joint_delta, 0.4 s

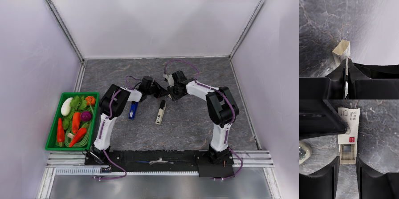R joints 25 112 73 -26 -3 -10, 379 -118 27, 37 25 -90, 58 -82 0, 27. L joints -31 132 75 23 25 -74, 422 -70 27, 44 -75 -49, 25 -42 87, 0. Camera -162 16 963, 49 3 -87, 0 -100 -3

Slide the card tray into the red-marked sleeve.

R502495488523507516498
